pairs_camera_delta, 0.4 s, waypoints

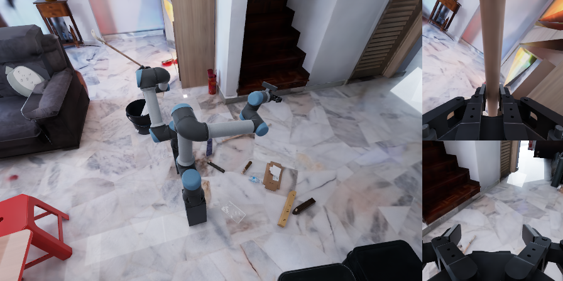R 412 -297 1419, 60 -22 77, 75 50 -43, 85. L -620 -677 2036, -25 -63 73, 77 -59 -24, 16. Camera 1653, 0 -69 -73

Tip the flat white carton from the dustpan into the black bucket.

R: position x=+1 y=+0 z=+0 rotation rx=+0.0 ry=+0.0 rz=+0.2 grip=-1 | L: position x=+125 y=+23 z=-15 rotation rx=-21.9 ry=-0.1 rz=-8.1 grip=-16
